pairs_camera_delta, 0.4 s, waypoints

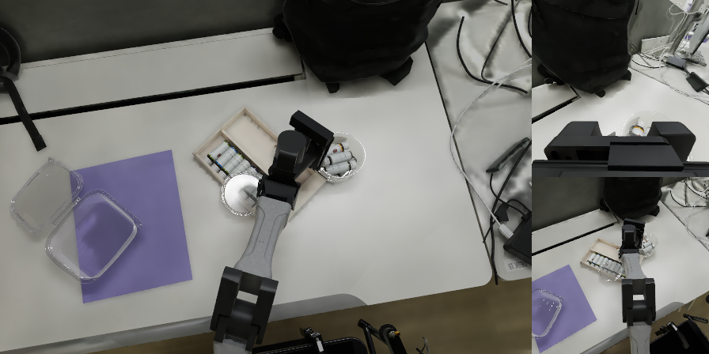R 135 -83 1088, 60 -57 57, 78 57 -26, 27. Camera 1089, 0 -28 -96

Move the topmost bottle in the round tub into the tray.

position x=+2 y=-6 z=-8 rotation rx=+1.6 ry=+0.4 rz=-0.6 grip=-1
